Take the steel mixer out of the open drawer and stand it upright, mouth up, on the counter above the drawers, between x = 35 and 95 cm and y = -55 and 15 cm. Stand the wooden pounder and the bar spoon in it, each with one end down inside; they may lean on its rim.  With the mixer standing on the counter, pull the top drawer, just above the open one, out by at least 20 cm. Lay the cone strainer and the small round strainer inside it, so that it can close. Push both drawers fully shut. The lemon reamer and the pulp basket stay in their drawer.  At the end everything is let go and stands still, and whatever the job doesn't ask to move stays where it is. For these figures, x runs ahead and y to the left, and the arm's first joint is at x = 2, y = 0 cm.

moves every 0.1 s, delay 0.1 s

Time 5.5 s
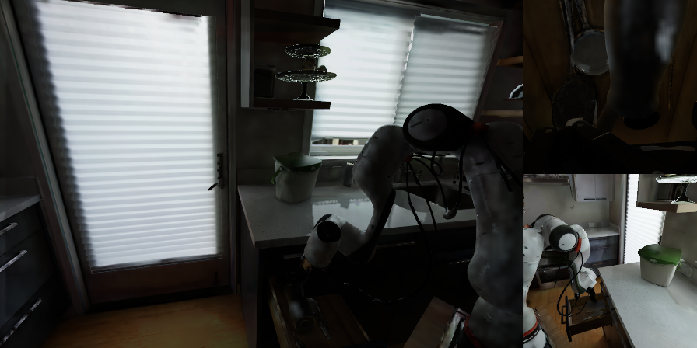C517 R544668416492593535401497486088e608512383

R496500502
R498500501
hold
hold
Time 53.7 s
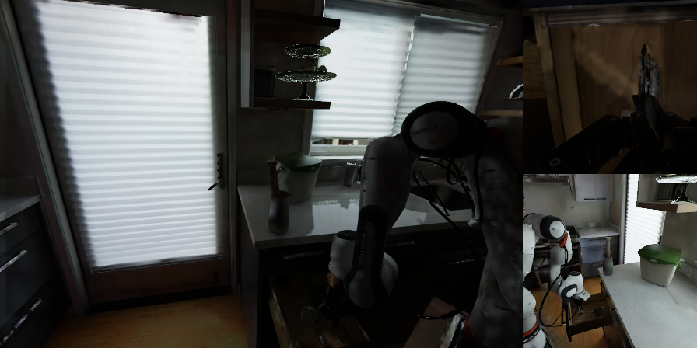C517 R568678386501600498401500484010e592509366

R500503501
R500503501
R500503501
R500503501
R500503501
R500503501
R499502502
R498502502
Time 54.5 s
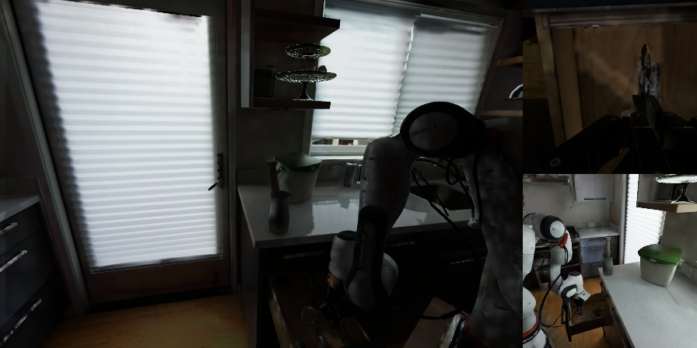C517 R568678385501600498401501484010e592510366

R498501503
R498501502
hold
hold
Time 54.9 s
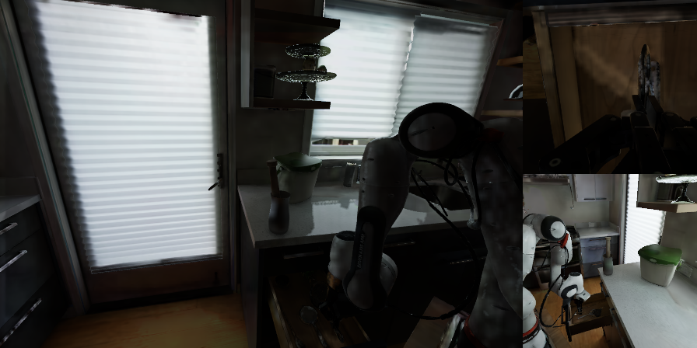C517 R568678386501600498401501484010e592510366

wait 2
R503489497499500499491
R505478495498501498491
R511457489496503497491
R516437484495504495491
R521422479494505495491
